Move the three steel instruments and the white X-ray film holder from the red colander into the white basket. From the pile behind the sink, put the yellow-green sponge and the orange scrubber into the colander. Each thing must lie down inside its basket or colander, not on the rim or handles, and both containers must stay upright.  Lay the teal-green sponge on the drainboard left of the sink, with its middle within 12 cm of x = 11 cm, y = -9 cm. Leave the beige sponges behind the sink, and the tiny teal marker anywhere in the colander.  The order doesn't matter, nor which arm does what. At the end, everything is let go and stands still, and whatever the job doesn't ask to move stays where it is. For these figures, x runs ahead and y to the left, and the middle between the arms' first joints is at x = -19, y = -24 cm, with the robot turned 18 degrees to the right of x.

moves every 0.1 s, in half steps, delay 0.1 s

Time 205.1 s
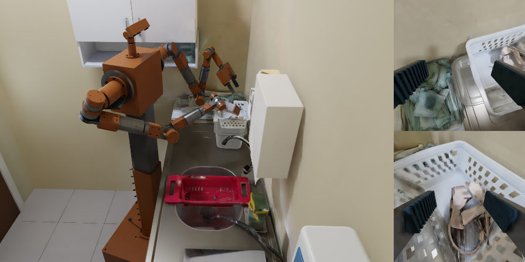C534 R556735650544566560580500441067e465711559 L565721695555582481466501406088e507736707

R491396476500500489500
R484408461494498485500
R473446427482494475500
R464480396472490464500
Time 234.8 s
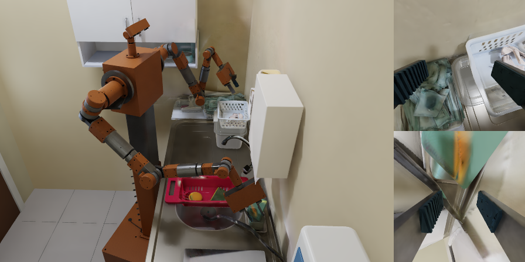C534 R567764472547585476588456517053e456722495 L565721695555582481466501406088e507736707

R492482520516530503530
R492482520517530500517
R493490522517530500505
R493500522516530503500
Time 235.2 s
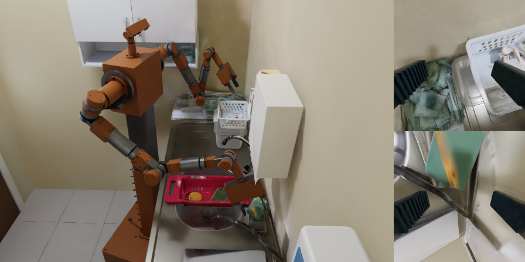C534 R565761476540589477589457487087e461719500 L565721695555582481466501406088e507736707

R494508524516528503500
R493516522516528503500
R492520520516528503500e511496530
R491520522515528501500e508498529
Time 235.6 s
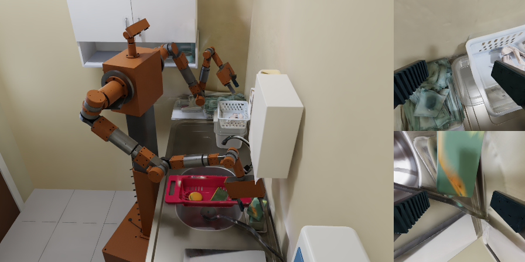C534 R563763480533592479584461462087e464718504 L565721695555582481466501406088e507736707

R495514521511520500500
R496510512507512502500
R498504505504508500500
hold
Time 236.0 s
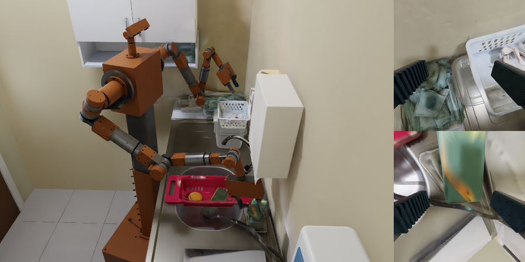C534 R562765483530593481579464451087e465717507 L565721695555582481466501406088e507736707

hold
hold
R507510495505496496500
R514518491510494492500
R516526490510494492500
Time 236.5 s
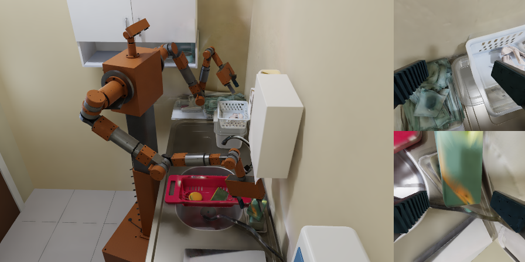C534 R565766483534593486579464450087e464717506 L565721695555582481466501406088e507736707

R517530487509494490500
R512528491506496493500
R505526496
R504520500
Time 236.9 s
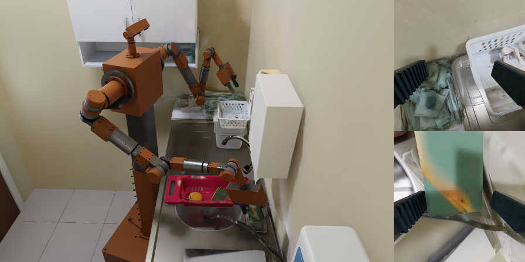C534 R567772480538592490579462451087e463718504 L565721695555582481466501406088e507736707

R504514500
R502508499
hold
hold
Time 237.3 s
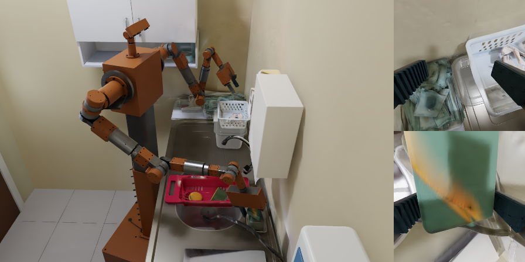C534 R567775480538592490579463451087e463718504 L565721695555582481466501406088e507736707

hold
R496500501500500500492
R493500505500500500492
R493500505500500500488
